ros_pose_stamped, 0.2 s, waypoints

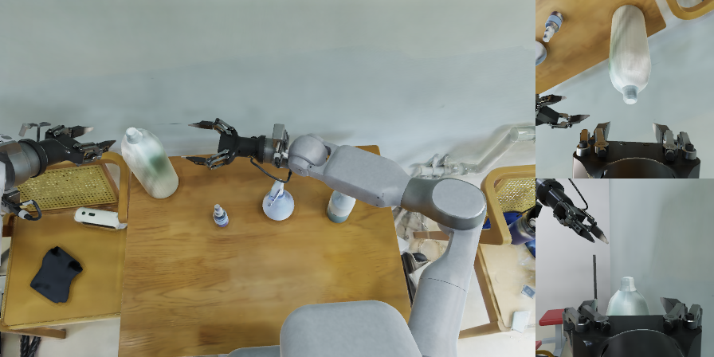R 570 217 297, 18 98 3, 98 -18 0, 87. L 538 387 397, 62 -40 -68, 56 83 2, 60. Camera 51 58 1198, 41 -3 -91, -7 -100 0
right_pose: {position: {x: 0.5698, y: 0.2167, z: 0.2969}, orientation: {x: -0.535, y: -0.447, z: -0.551, w: 0.459}}
right_gripper: {position: 0.0872}
left_pose: {position: {x: 0.5383, y: 0.3866, z: 0.3975}, orientation: {x: 0.271, y: 0.875, z: -0.107, w: 0.388}}
left_gripper: {position: 0.0602}

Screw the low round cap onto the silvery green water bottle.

right_pose: {position: {x: 0.5700, y: 0.2155, z: 0.2999}, orientation: {x: -0.534, y: -0.445, z: -0.554, w: 0.459}}
right_gripper: {position: 0.0874}
left_pose: {position: {x: 0.5382, y: 0.3871, z: 0.3976}, orientation: {x: 0.270, y: 0.875, z: -0.106, w: 0.387}}
left_gripper: {position: 0.0604}
